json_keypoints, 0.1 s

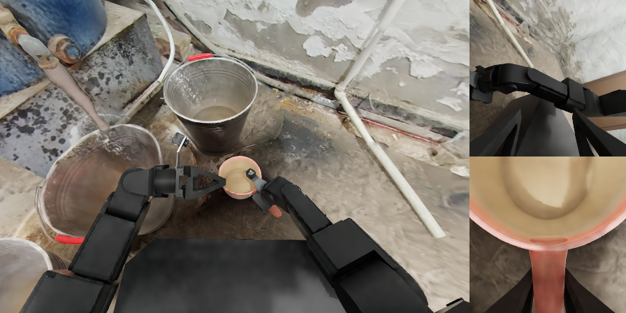R 467 -63 80, 16 14 -98, 67 -74 0, 29. L 406 69 386, 8 -98 -18, -45 -20 87, 57. Base. Camera 220 24 823, 50 2 -87, 1 -100 -1
{"right": {"points": [447.4, -80.1, 197.5, 450.6, -44.6, 80.4, 483.4, -81.0, 80.5]}, "left": {"points": [396.1, 186.4, 407.6, 389.1, 61.3, 419.8, 423.2, 76.3, 352.9]}, "base": [0.0, 0.0, 0.000]}

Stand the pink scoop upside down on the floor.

{"right": {"points": [448.3, -79.4, 200.9, 460.0, -56.2, 83.3, 473.5, -71.1, 83.4]}, "left": {"points": [396.0, 186.5, 407.7, 389.3, 61.3, 419.6, 423.1, 76.3, 353.1]}}
